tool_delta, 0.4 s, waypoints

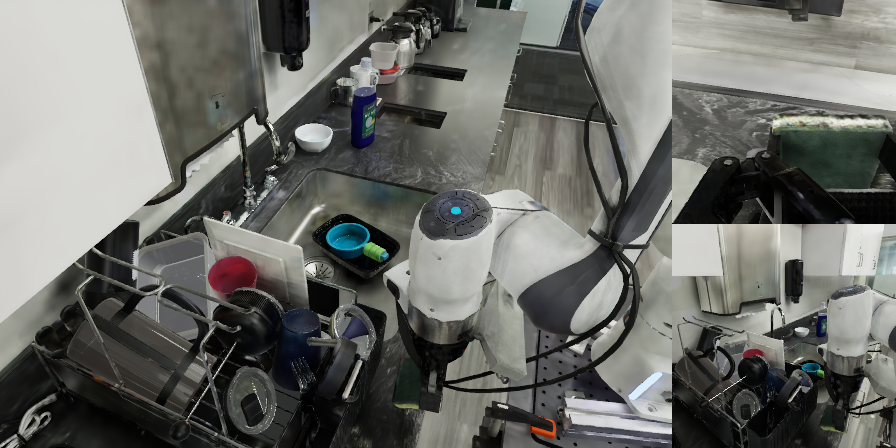R 146 619 374, 7 100 6, -26 8 -96, 72. Camera 705, 0 63 77, 100 0 0

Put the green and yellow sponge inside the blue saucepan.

R463323480519518444460
